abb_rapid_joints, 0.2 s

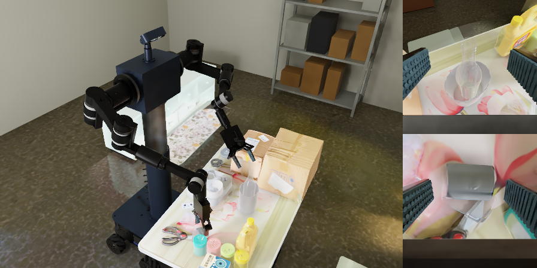R joints -20 74 -31 85 71 -46, 560 -328 36, 1 1 -100, 88 -47 0, 77. L joints 7 85 -69 139 -52 122, 632 -31 274, 73 -29 -62, -37 -93 -1, 83. Camera 1215 -1298 1400, -46 68 -56, 83 56 0
T_ROB_R: MoveAbsJ [-19.5,73.7,-31.3,85.3,70.8,-46.2], vmax, fine, tool0;
T_ROB_R: g_MoveTo 77.1;
T_ROB_L: MoveAbsJ [7.3,85.0,-69.1,138.8,-52.5,121.7], vmax, fine, tool0;
T_ROB_L: g_MoveTo 82.9;

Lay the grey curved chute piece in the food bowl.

T_ROB_R: MoveAbsJ [-20.6,74.7,-29.8,84.3,69.3,-46.2], vmax, fine, tool0;
T_ROB_R: g_MoveTo 78.0;
T_ROB_L: g_MoveTo 84.4;
